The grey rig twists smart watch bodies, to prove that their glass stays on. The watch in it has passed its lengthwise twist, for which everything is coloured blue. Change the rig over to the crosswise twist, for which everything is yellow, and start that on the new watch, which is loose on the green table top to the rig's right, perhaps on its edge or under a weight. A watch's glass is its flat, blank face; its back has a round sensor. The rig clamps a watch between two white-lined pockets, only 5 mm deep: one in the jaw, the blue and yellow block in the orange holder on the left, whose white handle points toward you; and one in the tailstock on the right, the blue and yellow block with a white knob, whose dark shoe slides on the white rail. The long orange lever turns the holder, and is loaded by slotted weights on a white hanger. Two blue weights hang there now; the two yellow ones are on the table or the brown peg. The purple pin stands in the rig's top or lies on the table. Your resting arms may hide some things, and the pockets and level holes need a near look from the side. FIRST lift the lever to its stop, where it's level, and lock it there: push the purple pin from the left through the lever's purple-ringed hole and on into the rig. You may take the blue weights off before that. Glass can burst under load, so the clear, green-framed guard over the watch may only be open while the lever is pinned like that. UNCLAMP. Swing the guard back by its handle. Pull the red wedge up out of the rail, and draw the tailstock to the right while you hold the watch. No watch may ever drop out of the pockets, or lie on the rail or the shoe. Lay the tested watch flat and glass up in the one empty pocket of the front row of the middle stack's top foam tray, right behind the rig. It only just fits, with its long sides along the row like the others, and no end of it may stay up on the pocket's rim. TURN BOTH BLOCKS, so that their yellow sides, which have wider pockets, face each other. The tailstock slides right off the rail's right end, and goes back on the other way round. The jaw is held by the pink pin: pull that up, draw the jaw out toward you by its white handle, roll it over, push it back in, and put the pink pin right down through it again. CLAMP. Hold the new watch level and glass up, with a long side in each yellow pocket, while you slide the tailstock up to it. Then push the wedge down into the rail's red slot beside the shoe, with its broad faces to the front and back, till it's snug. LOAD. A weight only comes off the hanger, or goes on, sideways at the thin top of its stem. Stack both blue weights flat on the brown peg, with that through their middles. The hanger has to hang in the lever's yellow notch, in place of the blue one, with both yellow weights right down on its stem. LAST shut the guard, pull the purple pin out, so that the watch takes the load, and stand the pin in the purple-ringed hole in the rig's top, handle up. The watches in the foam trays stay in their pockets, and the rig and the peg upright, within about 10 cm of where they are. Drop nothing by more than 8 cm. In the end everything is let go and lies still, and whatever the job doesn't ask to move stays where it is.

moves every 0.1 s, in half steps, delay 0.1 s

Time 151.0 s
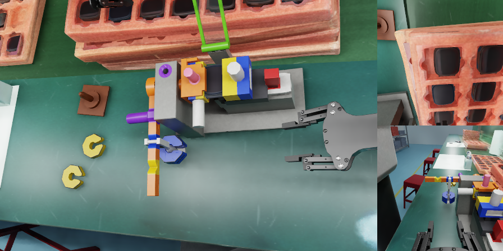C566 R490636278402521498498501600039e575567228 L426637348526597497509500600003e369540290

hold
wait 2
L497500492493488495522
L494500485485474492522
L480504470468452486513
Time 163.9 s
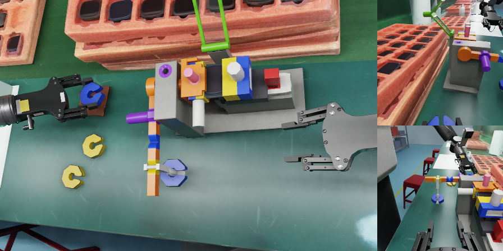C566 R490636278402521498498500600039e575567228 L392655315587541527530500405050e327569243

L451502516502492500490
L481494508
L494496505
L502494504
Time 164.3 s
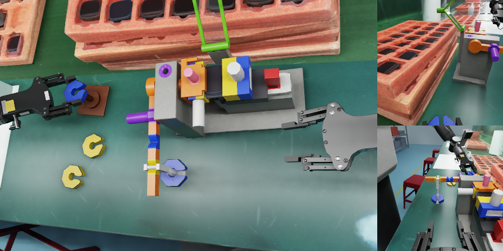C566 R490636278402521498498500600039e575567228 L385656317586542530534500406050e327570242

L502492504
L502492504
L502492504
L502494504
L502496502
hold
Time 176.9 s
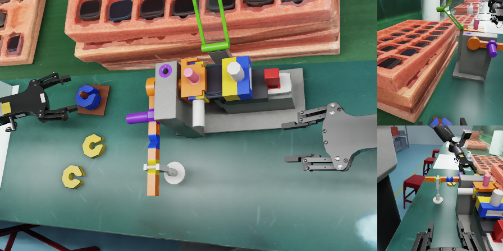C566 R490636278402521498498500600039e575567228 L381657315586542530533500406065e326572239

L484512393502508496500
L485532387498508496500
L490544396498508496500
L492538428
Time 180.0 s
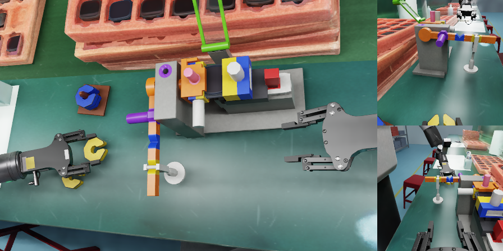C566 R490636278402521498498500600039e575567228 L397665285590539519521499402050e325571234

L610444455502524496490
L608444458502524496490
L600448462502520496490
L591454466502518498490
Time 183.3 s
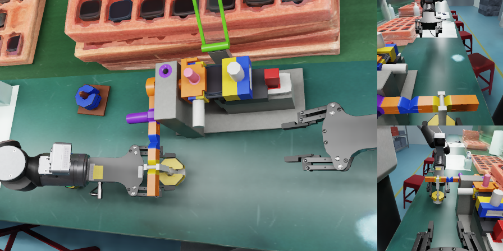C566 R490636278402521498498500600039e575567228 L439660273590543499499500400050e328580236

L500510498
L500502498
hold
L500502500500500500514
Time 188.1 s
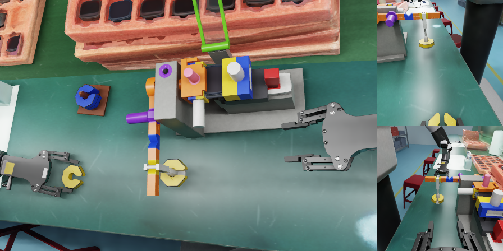C566 R490636278402521498498500600039e575567228 L375673274587547485483501402050e328575245

L500500498500498500481
L500500498498500500481
L500500498498500500481
hold
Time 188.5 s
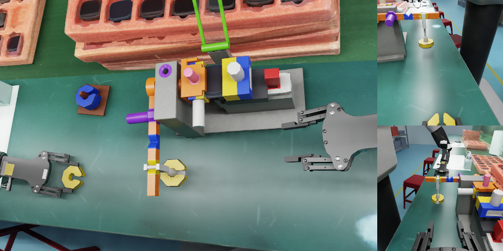C566 R490636278402521498498500600039e575567228 L375673274587547485483500401050e328575244

hold
hold
hold
L504480498
L508460499
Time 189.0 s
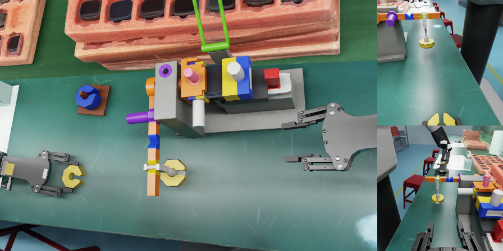C566 R490636278402521498498500600039e575567228 L376671273587547485483499401050e327572243

L543452503502496500490
L577456505502492500490
L613452499502492496490
L627450500502490496490
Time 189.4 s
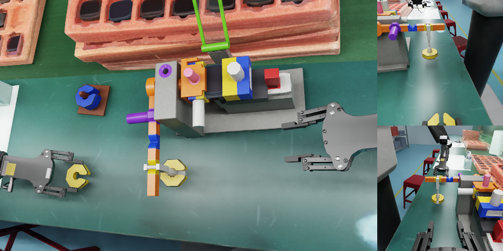C566 R490636278402521498498500600039e575567228 L393663274587548491490499401050e325565238

L633448497502490496490
L632448495502490498490
L626452496502492496490
L620454494502492496490
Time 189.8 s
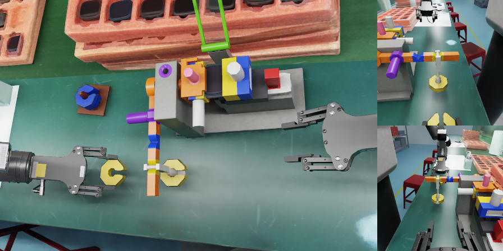C566 R490636278402521498498500600039e575567228 L415656273588548497497500400050e324563236

L588470496
L562480495
L526492501
L512492501e499508494
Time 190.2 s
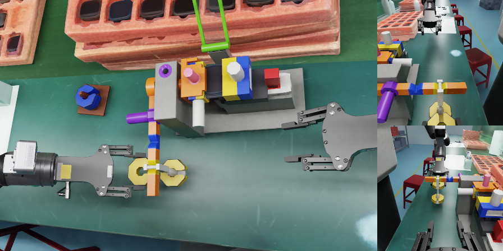C566 R490636278402521498498500600039e575567228 L428652273588547499499500400050e324564237

L504496502e499506492
hold
hold
hold
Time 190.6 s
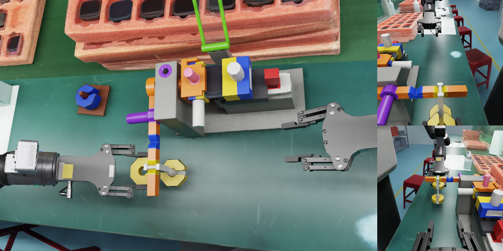C566 R490636278402521498498500600039e575567228 L428652273588547499499500400050e324565236

hold
hold
hold
hold
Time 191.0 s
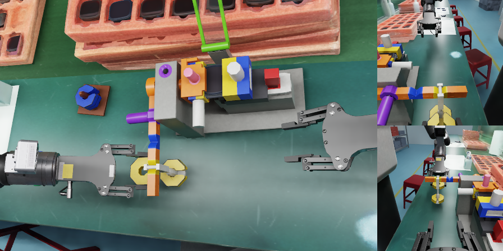C566 R490636278402521498498500600039e575567228 L428652273588547499499500400050e324565236

L508500501501500506490
L516498500499498512490
L524494501501498508490
L528494501
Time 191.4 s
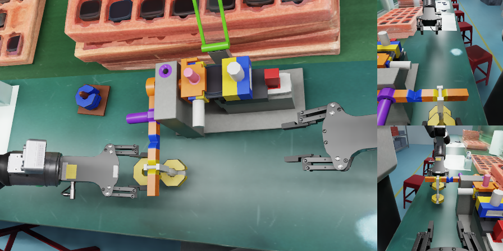C566 R490636278402521498498500600039e575567228 L431652273585552500500500400050e325565237

L530498501
L532498500
L530498501
L528498501
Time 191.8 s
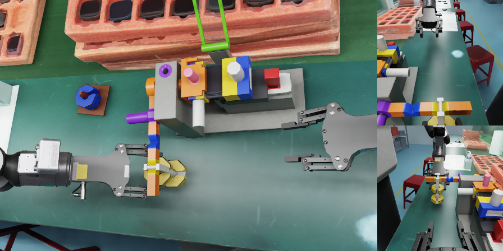C566 R490636278402521498498500600039e575567228 L437652272585552500500500400050e325568239

L516506502
L506514501
L498524502
L498528500
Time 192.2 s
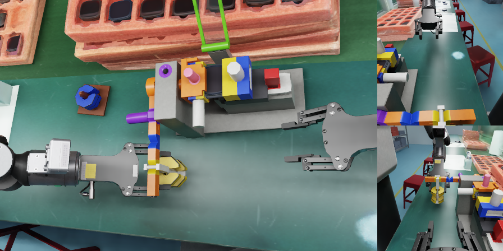C566 R490636278402521498498500600039e575567228 L439654273586552500500501400050e326570240

L498528500
L498526500
L498516500
L500508500
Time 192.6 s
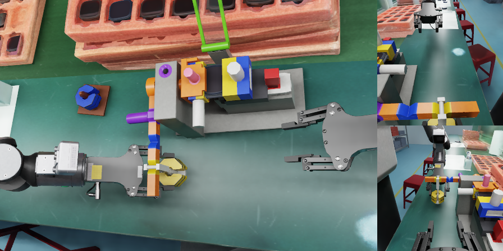C566 R490636278402521498498500600039e575567228 L438658273585552500500500400050e327573242

hold
hold
hold
hold
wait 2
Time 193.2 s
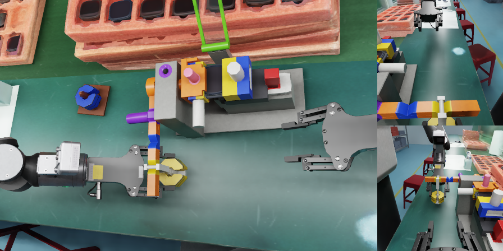C566 R490636278402521498498500600039e575567228 L439658273585552500500500400050e327573242

hold
R498492514490500499500 L500500500500500500514
R495482529478502501500 L500500500500500500509
R493472545474504503500 L500500500500500500506
R494470553470504503500
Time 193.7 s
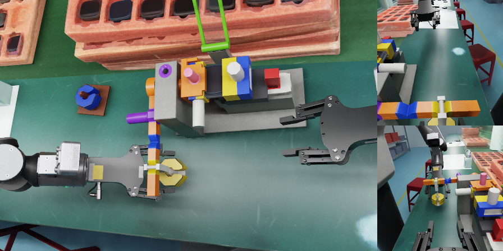C566 R489634282402519496499516599039e574568230 L439658273586552500500500400059e327573242

R495476543478502502500
R496482533488502501500
R493472547474504503500 L478488501500500502506
R490458568456506505500 L456474499500500500506
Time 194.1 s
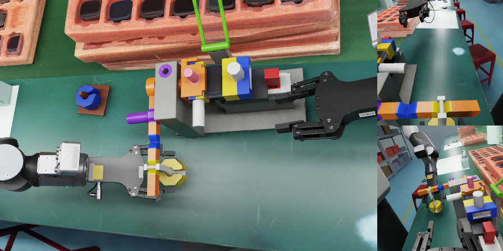C566 R488630290401516495501536593039e573569236 L437657272585552500500500400060e326571240

R487460576456506505500 L425462513500500496500
R486466574460504505500 L404460523501500492500
R488476568462504504500 L385466547502498486500
R487480566466504504500 L378470558502498480500
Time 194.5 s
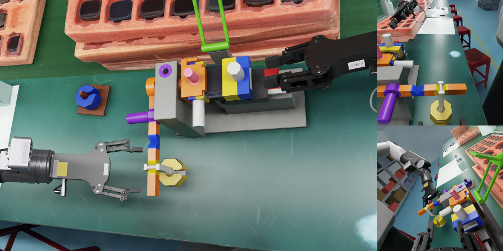C566 R485623304401511494503565576039e569571245 L420648275590544498498499400064e324563236

R485488578456506505500e466530552 L411476566502496484466
R481490595446506504500e453536562 L449476564503496488466
R479496583454506505500 L515468563502500484478
R479496567464506504500 L558466564502500482495
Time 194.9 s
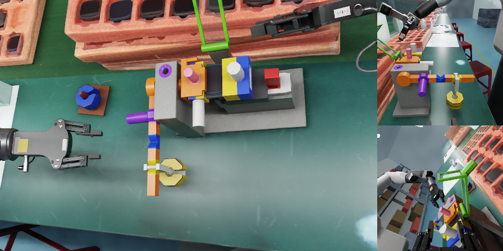C566 R482622320400506495503587549039e561576256 L410643288595532500500499400031e325564237

R481498561464506504500 L564472545502502484500
R479496563462506504500 L543482527501502490500
R477500561462504504500 L520492514e504518502
R476502555464504502500e449536530 L507496505e501510494
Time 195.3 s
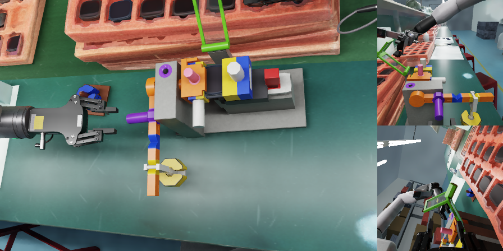C566 R478622334400503498503598518039e550581266 L420638294597524499499500400031e326570241

R470496554466504506500
R464496552469506508500
R451498532480502504500
R443496515494502503500
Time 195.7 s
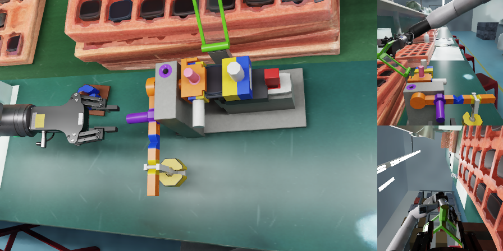C566 R471622341400500500500600500039e543585270 L420638294597524499499500400031e326571241

R450496506
R460496499
R478496501500498502473
R492494499500498502473
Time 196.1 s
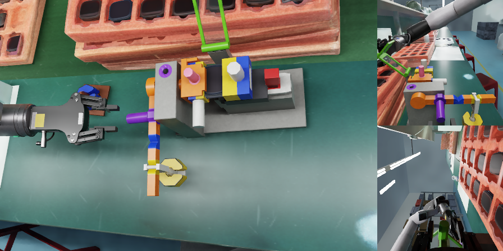C566 R463621342400499500499600500023e540587271 L420639294597524499499500400031e326571241

R500498502500502500483
R502498502500502500495
R502498502500500500495
R502498502500500500495
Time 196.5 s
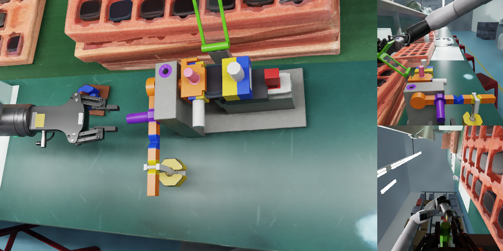C566 R462621342400499500499600499017e540587271 L420638294597524499499500400031e326571241

R502500502500500500505
hold
hold
hold
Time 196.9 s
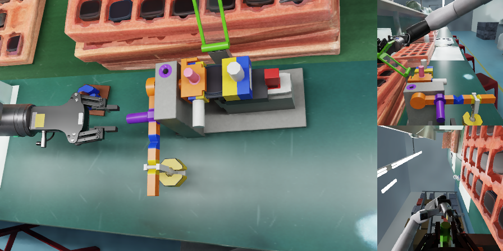C566 R462621342400499500499600499017e542586270 L420638294597524499499500400031e326571241

R501488494516502498500
R502476486530502499500
R501454458561500501500
R501442437587498502500
R501448417595498501500
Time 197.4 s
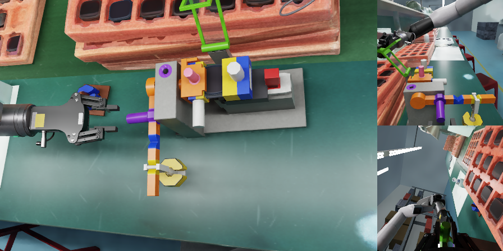C566 R463614335400500501501591542018e551585263 L420638294597524499499500400031e326571241

R500458407597498501500
R501480399597498499500e555510413
R500496397597500499500e545516414
R501518399597500501500
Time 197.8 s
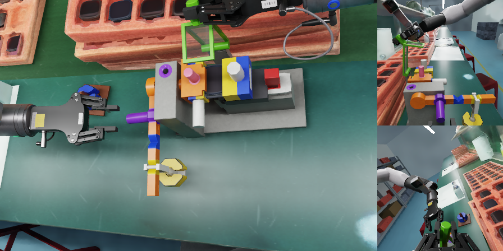C566 R462609316400501501501537593018e562584248 L420638294597524499499500400031e326571241

R501534403595498501500
R500554415593500500500
R500566426591500500500
R500568446576500499500e492542461
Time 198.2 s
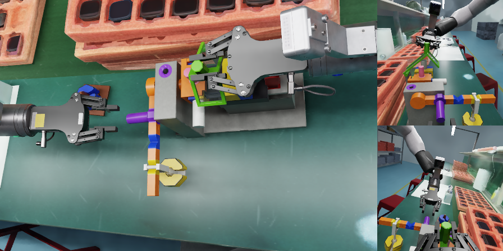C566 R462620297400501500499457590018e566588236 L420638294597524499499500400031e326571241

R500564464564502501500e484554462
R500544480543502503500
R501528490524502501500
R500512496512502501500
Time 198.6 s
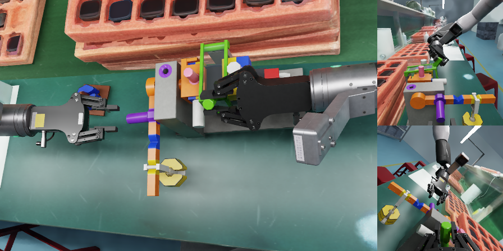C566 R462628293400501501500433574017e564593232 L420638294597524499499500400031e326571241

hold
hold
hold
hold
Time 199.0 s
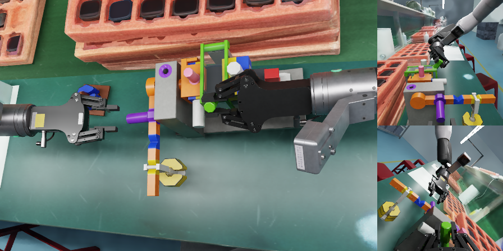C566 R462628293400500501501432574017e564595231 L420638294597524499499500400031e327572242

R500500500500498500514 L524508501
R500500500500498500509 L550514500
R498500500500500500505 L560512497
L552510496
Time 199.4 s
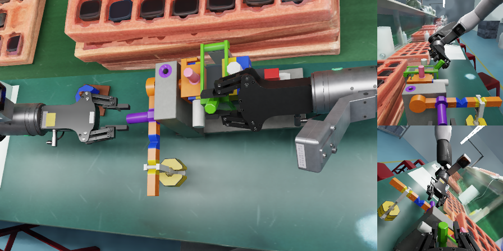C566 R463628293400500501501432573026e564595231 L427641295597525499499500400031e328574243

L530506497
L512502497
R522500498500500500509
R544500497500500500509
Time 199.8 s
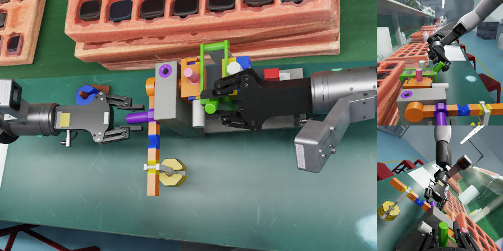C566 R463628293400499501501432573028e565593230 L431641294597524499499500400031e329576244

R559514489493502495506
R560522479487504493500
R545544451473510489500e524472447
R528562426460514484500e525466433
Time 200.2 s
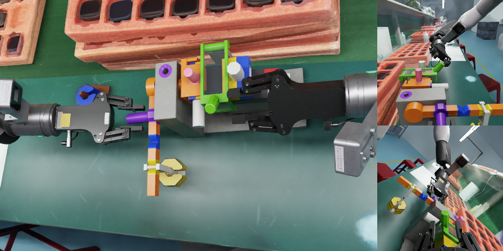C566 R474632289400504505501439579034e568588226 L431641294597524499499500400031e329576244

R485558419454516487472
R451552427454516485472
R413542429452516485482
R393542430450516486500
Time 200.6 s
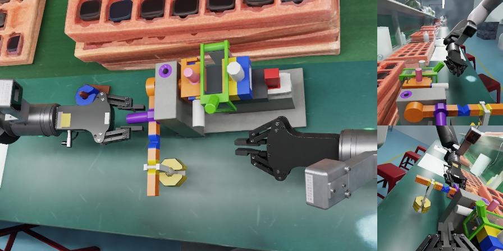C566 R466643277403520516509468594003e570585217 L431642294597524499499500400031e329576244

R386532434452514487500
R387524442452514489500
R397510459467510496500e465564490
R404502473482504498500e457570491
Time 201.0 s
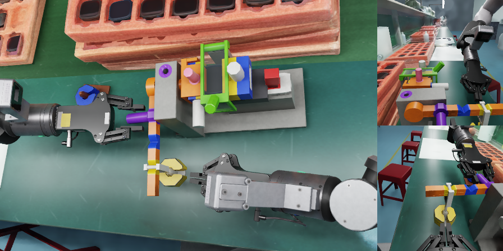C566 R444650266408534517517497599001e567592216 L431642294597524499499500400031e329576244

R437490493492504501500
R462478500
R486482502
R496478500
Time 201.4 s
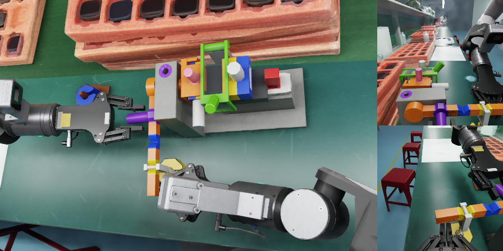C566 R435648265408535517518501598001e563599215 L431642294597524499499500400031e329576244

R500486502
R500490504
R498492504
R498492504
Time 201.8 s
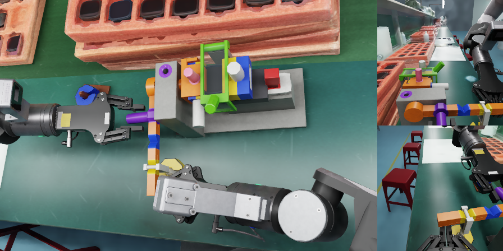C566 R435647265408535517518501598001e563599215 L431642294597524499499500400031e329576244

R498492504
R498494504
R498494504
R498496504
R498496504
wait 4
L500500500500500500470
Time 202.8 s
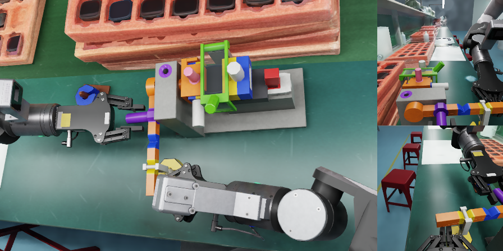C566 R435646265408535517518501598001e563599215 L431642294597524499499500400024e329576244

L500500500500500500470
L500500500500500500484
L500500500500500500485
L500500500500500500484
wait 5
L488498499
L476498501
